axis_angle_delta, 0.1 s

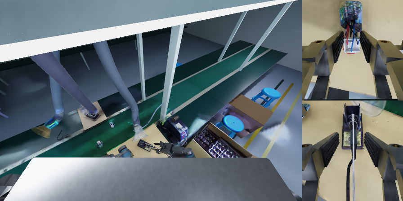R 367 -32 123, 30 64 -70, 91 -42 0, 45. L 264 190 48, 0 -1 -100, 81 -59 0, 29. Base. Camera 52 0 1148, 66 0 -75, 0 -100 0

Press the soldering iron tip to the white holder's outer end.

right position: 0.0 0.0 0.0; gripper: 4.4
left position: 0.1 -0.1 0.0; rotation: -0.55 -0.71 -0.44 0.1; gripper: 2.3
base: 0.0 0.0 0.0
